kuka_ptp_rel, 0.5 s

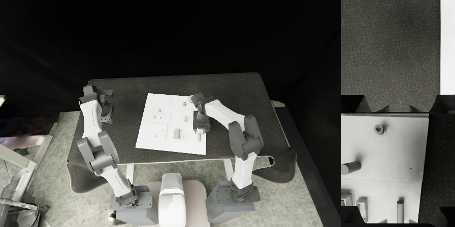R joints 21 109 80 -53 1 29, 316 -108 56, 14 3 -99, -12 -99 -5, 36. L joints 19 103 90 -57 10 26, 359 365 138, 37 -5 -93, -14 -99 0, 33. Camera -164 48 996, 55 -1 -84, -5 -100 -3

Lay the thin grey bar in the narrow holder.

R: PTP_REL {A1 0.06, A2 1.87, A3 -0.11, A4 0.03, A5 -0.06, A6 -0.19}
R: GRIP(35.5)
L: GRIP(33.3)
